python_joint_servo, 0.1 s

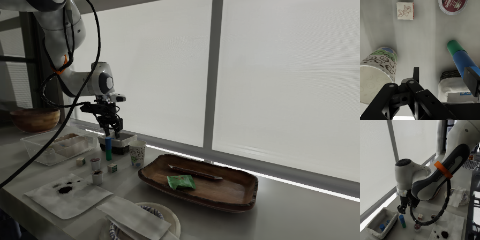R joints 19 25 6 -111 -11 142 29, 598 267 146, 13 -1 -99, -6 100 -1, 63. Camera 0 -457 445, 84 48 -23, 50 -86 4
arm.servo_j([0.326, 0.437, 0.112, -1.931, -0.199, 2.486, 0.504])
arm.gripper.move(0.063)

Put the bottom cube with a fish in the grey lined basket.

arm.servo_j([0.305, 0.313, 0.104, -2.150, -0.201, 2.603, 0.513])
